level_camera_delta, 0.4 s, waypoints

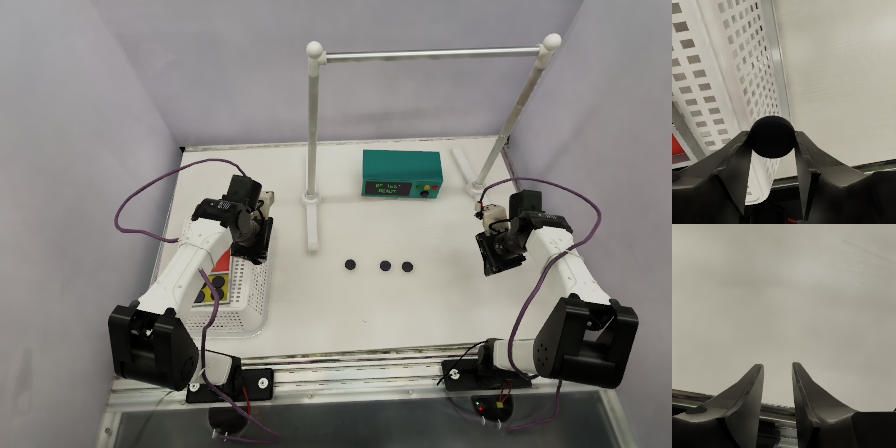R 383 828 362, -8 97 23, 95 0 31, 22. L -203 778 378, 5 96 29, 99 -1 -12, 28. Camera 926, -1 86 52, 100 1 0

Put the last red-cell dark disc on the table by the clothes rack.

R500500500500500500499 L651580539508512500489
